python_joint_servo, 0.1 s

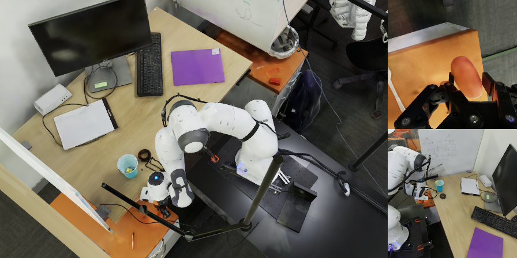R joints 48 54 12 -128 -7 183 -17, 184 447 -135, -12 12 -98, -97 20 15, 51. Camera -263 709 1733, 31 -34 -89, -75 -66 0
arm.servo_j([0.845, 0.942, 0.209, -2.239, -0.120, 3.202, -0.295])
arm.gripper.move(0.051)

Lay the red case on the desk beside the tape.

arm.servo_j([0.835, 0.800, 0.216, -2.339, -0.076, 3.152, -0.223])
arm.gripper.move(0.011)
